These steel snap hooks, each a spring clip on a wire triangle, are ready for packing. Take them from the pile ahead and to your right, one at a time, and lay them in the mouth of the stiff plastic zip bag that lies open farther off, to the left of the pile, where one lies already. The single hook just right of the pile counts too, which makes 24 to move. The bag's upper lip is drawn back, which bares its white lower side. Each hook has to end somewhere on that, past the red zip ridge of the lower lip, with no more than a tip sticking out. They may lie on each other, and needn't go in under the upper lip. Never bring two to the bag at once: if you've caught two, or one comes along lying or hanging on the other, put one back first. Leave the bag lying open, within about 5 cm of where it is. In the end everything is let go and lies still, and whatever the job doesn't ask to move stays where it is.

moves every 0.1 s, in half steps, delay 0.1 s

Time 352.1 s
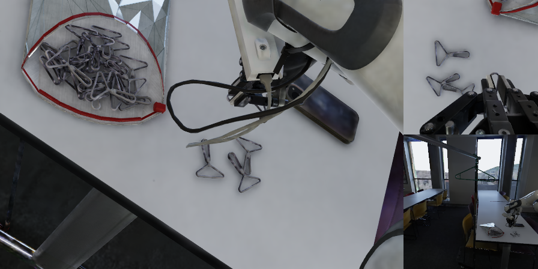C550 R594656366499600500480500598012e570544259

R411488470508444497490
R411486466508444497490
R413488465508444497490
R416488466508444497490
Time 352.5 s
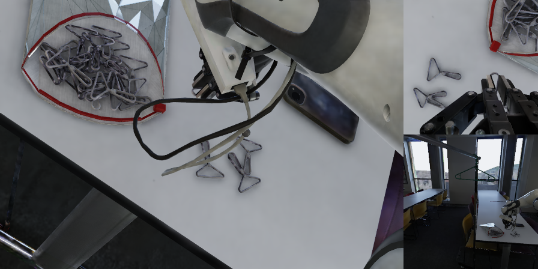C550 R582656365500600502458498591012e566541257

R417490470508444497490
R417492476508444497490
R418494485508444497490
R420496490508444497490
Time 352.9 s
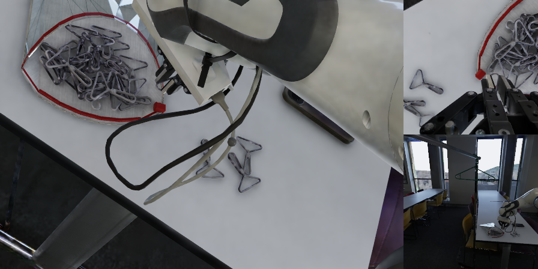C550 R566656363499600504434497575012e562537255

R422498500507444495490
R425502510507444495490
R432514529507450495490
R438528548508456497490
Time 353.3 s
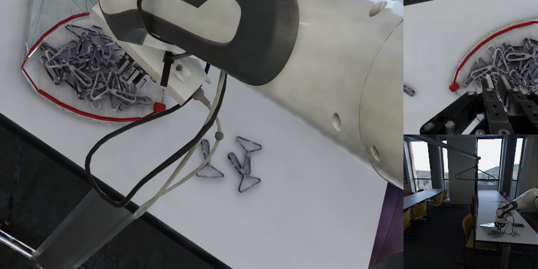C550 R553656364499600505417496555012e560538255

R463546564508470497490
R485564571506480498490
R499560562503488497490
R502552552503490497490
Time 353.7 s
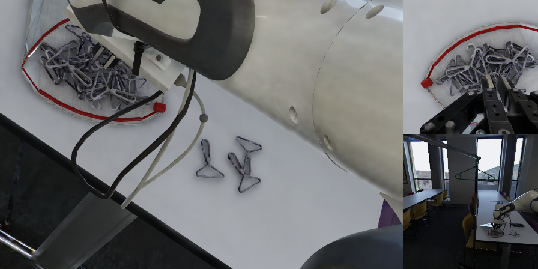C550 R547661370499600507411496544012e558544258

R502534535501492497490
R504520522501492497490
R505510513499492498490
R505506507499492498490
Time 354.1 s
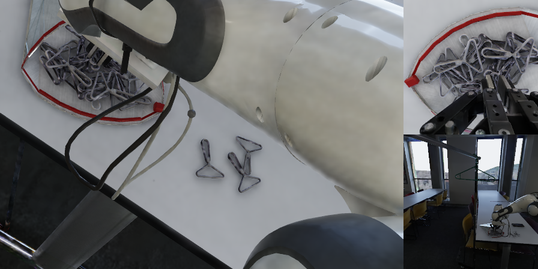C550 R547666375499600508410496544012e558551262

R504504505499492498514
R503502503499494498510
R503502503499494498510
R505502502499494498500
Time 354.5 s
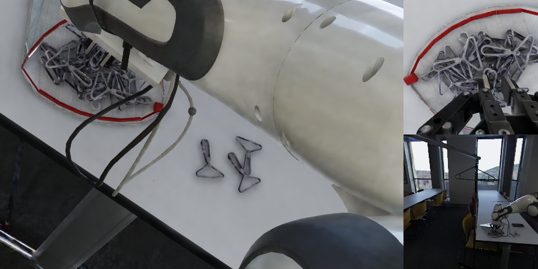C550 R547666375499600508410496543021e558552262

R504490499501494497500
R503478497
R505460477
R505444456
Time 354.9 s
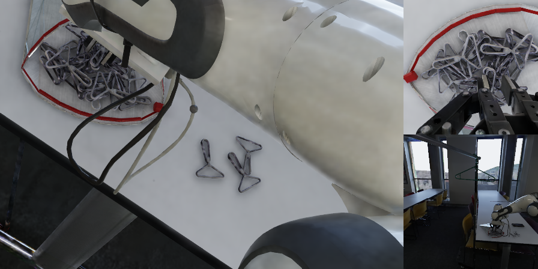C550 R547665376499600508410496543022e558551262

R524440430497486499500
R542444411497476497500
R552452407497472497500
R568466412497470497500
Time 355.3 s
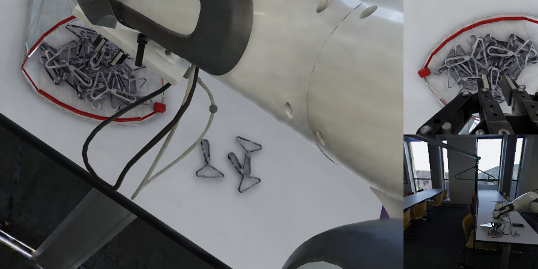C550 R550659371499600507407497537022e559544259

R577476417497468497500
R579484425497466499500
R584490438497466499509
R586494448498466501509
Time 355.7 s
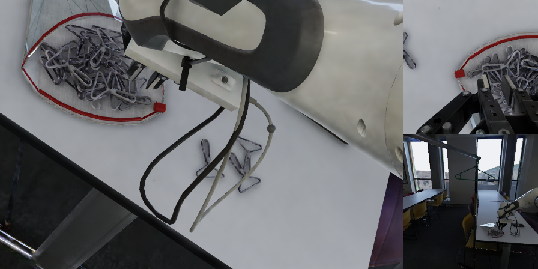C550 R562656362500600504403500524023e564537254

R584496457500466500506
R585500463500466500500
R581500471500466500500
R572502476500468500500
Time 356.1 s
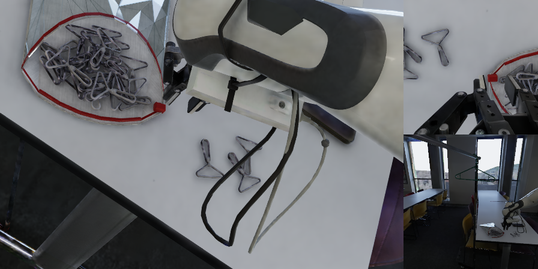C550 R574657358500600501401500511031e570535253

R548500481500476500500
R536500483500478500500
R529502485500480500500
R527504486498482501500
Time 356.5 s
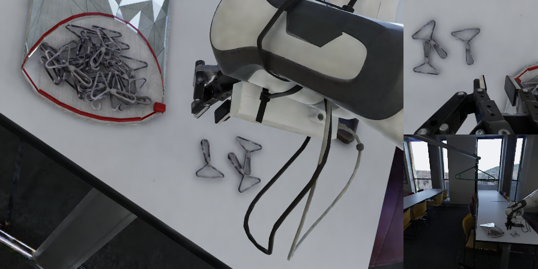C550 R586657357500600501400500498031e575535252

R527506486498484501500
R523506487498486501500
R516506490500490500500
R512506492500490500500
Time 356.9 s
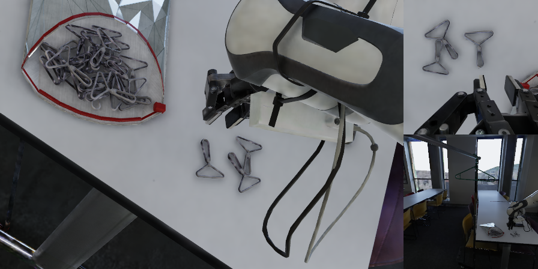C550 R590657356500600500400500492031e577535252

R511506494498490501500
R513508493498490501500
R517508494498490501500
R512506498500492500500
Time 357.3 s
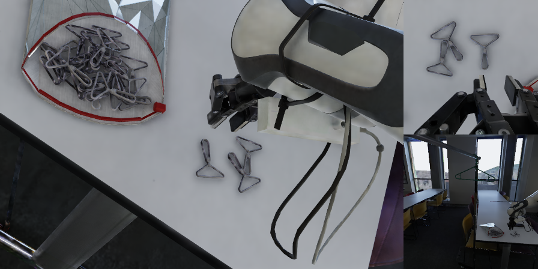C550 R592658355500600500401500489031e577535252

R508504499501494502500
hold
hold
R498504501
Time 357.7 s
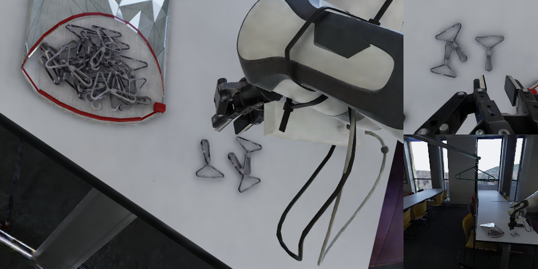C550 R594658355500600499401500488031e578535252

R496504501
R498504501
hold
hold
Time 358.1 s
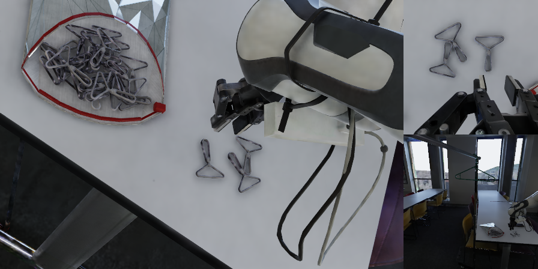C550 R594658355500600499401500486031e578535252

hold
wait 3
R497508503
R499518503
R499532503
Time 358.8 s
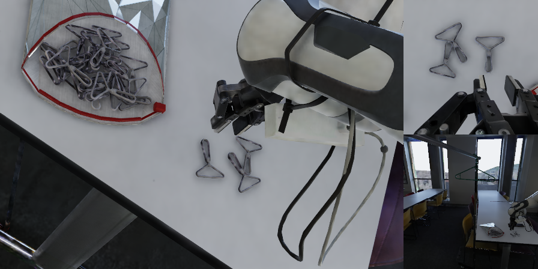C550 R594659355500600499401500485031e579535252

R499542503
R499548503
R499546503
R499538504
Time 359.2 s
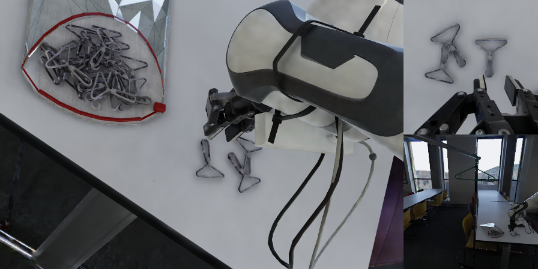C550 R593665354500600499401500485031e579538254

R501530504
R502524506
R502520506
R501514504
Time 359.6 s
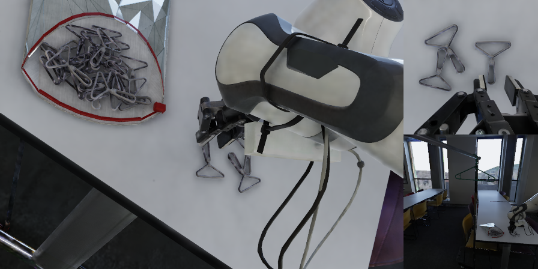C550 R593670354499600499401499486031e579541256

R501514504
R501514504
R501512504
R501512504
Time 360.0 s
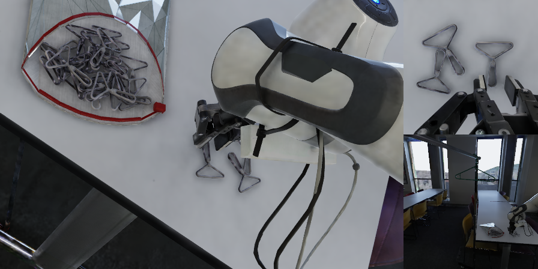C550 R593672354499600499401499486031e580542256

R501508504
R501506504
R501504504
hold
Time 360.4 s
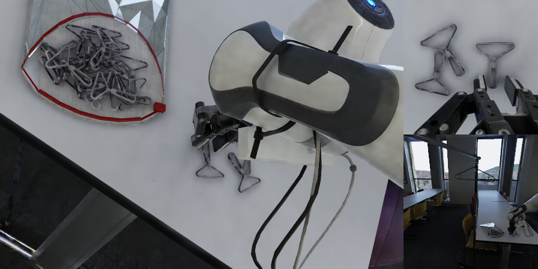C550 R593673355499600499401499486031e580543257

hold
hold
hold
R502500499499498498470
R502500499499498498470
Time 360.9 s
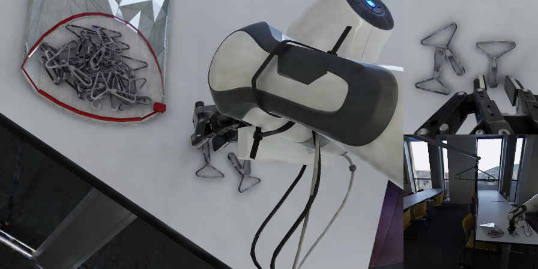C550 R593673355499600500401499486029e580543257

R502500499499498498473
R502500499499500498483
R502500499499500498488
R502500499499500498488
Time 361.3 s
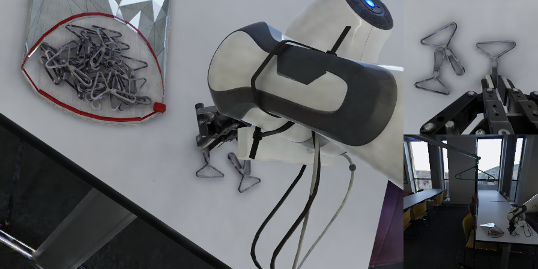C550 R593673355499600500401499485012e580543257

R502500499500500500488
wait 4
R499492498
R499484498
R499466498
R499448498
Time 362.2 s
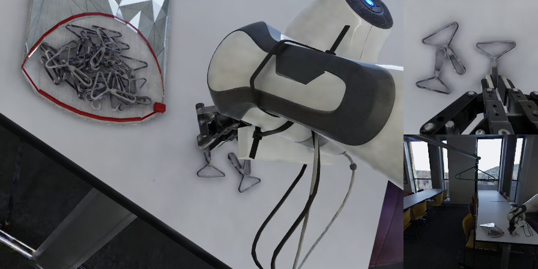C550 R594673355500600500401500485012e579543257

R498424494
R498404488
R496396482
R494396479
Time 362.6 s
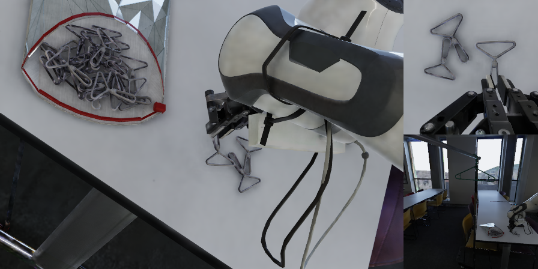C550 R594667357501600502401501485012e579541256

R493426475
R492454473
R492478471
R492490471
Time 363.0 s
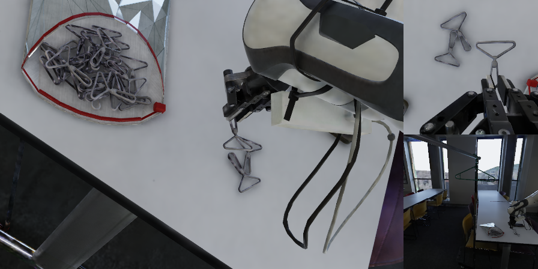C550 R595655358501600502401501485012e578535252

R492492473
R491490476
R493488479
R494486483
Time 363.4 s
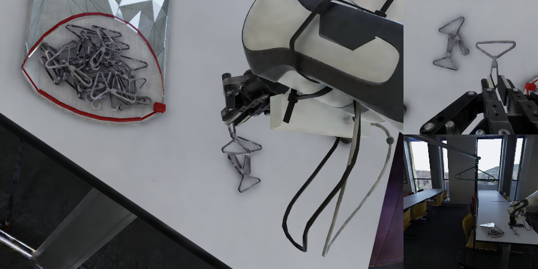C550 R594656356500600500401501485012e578535252

R496488489
R498494494
hold
R499504503
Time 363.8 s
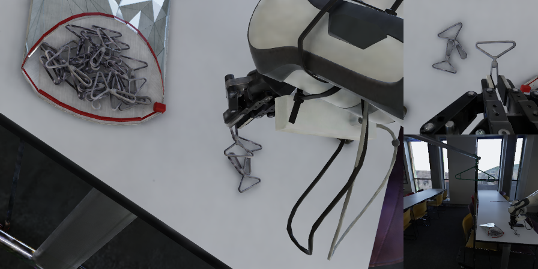C550 R594654354500600500401500485012e578533250

R499506504
R499504504
R500504506
R502504506
R502504506
R502504506
R502504506
R485504505502488499490
R470504504502476499490
R453506504504462499490
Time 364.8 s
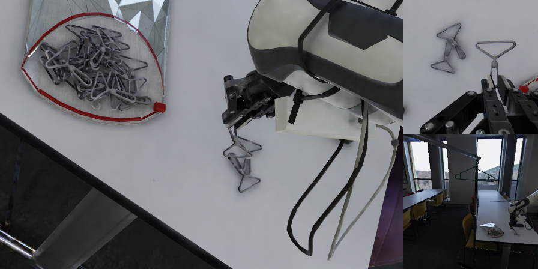C550 R592654354499600499402499482012e578532250

R442506504505454496490
R441506502507450495490
R441506500506448494490
R442504499506446494490
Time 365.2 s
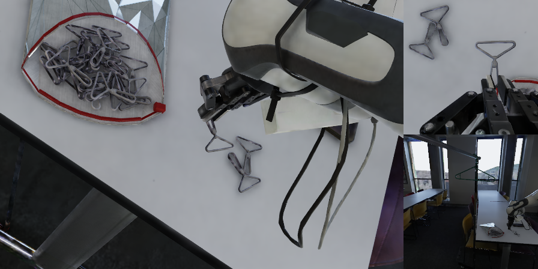C550 R583655355497600501408498461012e577532250

R443500501508446493490
R443500506508446493490
R443500508507446491490
R445500511507446491490
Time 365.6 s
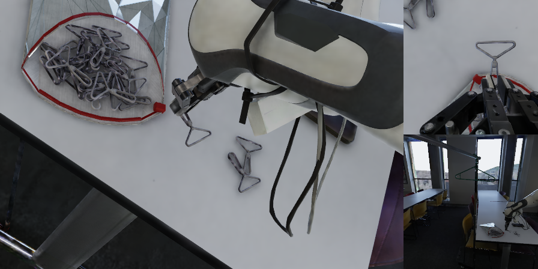C550 R573655356497600502421499438012e575532250

R444502516507444491490
R445506524509444490490
R448510532510446492490
R448514540510446492490
